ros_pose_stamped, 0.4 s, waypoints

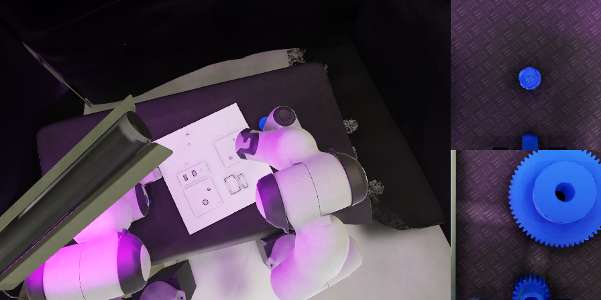R 424 -325 27, -2 2 -100, 13 -99 -2, 31. L 416 204 28, 0 0 -100, 14 -99 0, 23. Camera 194 -61 1257, 20 -7 -98, -32 -95 0
right_pose: {position: {x: 0.4236, y: -0.3252, z: 0.0266}, orientation: {x: -0.998, y: -0.067, z: 0.007, w: 0.009}}
right_gripper: {position: 0.0307}
left_pose: {position: {x: 0.4163, y: 0.2037, z: 0.0275}, orientation: {x: 0.998, y: 0.069, z: -0.001, w: 0.002}}
left_gripper: {position: 0.0230}

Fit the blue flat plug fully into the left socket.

right_pose: {position: {x: 0.4265, y: -0.3281, z: 0.0243}, orientation: {x: -0.998, y: -0.068, z: -0.001, w: 0.001}}
right_gripper: {position: 0.0314}
left_pose: {position: {x: 0.4165, y: 0.2037, z: 0.0276}, orientation: {x: 0.998, y: 0.069, z: -0.001, w: 0.002}}
left_gripper: {position: 0.0236}
